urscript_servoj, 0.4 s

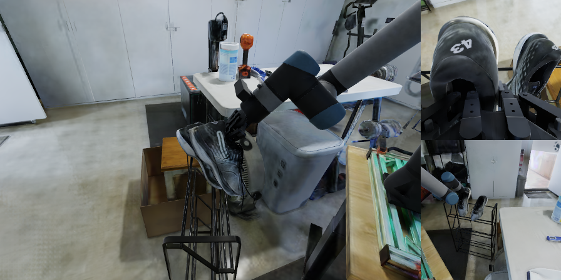R joints -180 -77 130 -180 -73 -22, 555 209 55, 57 30 -77, 47 -89 0, 14. Camera 343 667 382, 40 -73 -56, -87 -50 2
servoj([-3.1388, -1.3359, 2.2605, -3.1351, -1.2714, -0.3827])
rq_move(212)

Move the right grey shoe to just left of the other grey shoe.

servoj([-3.0983, -1.2277, 2.1975, -3.1889, -1.2953, -0.3488])
rq_move(254)
